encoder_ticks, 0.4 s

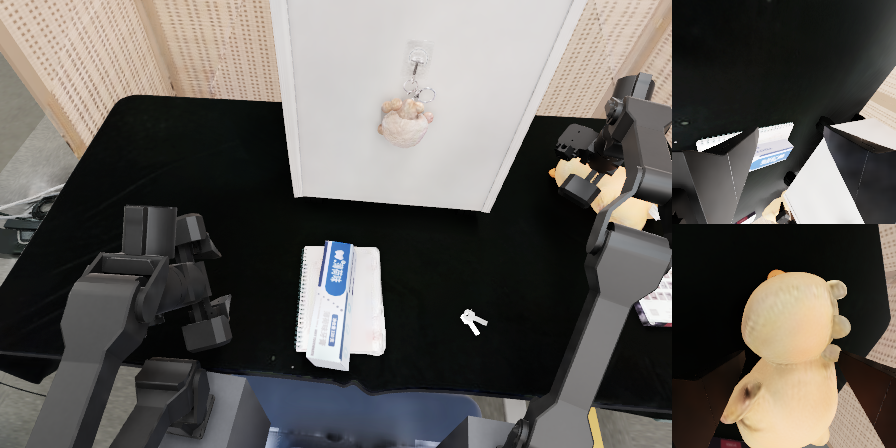R joints -15 141 130 -52 8 -71, 557 -422 75, 39 -25 -89, 72 -52 46, 86. L joints 5 31 34 -57 11 -109, 178 231 131, 60 -14 -79, 76 39 51, 61. Camera -123 -3 719, 59 10 -80, 16 -99 0
1879,3652,3525,1451,2140,1237,86,2105,2397,2439,1398,2175,806,61

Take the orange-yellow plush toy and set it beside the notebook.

1875,3692,3544,1473,2138,1236,81,2106,2408,2440,1397,2175,806,61
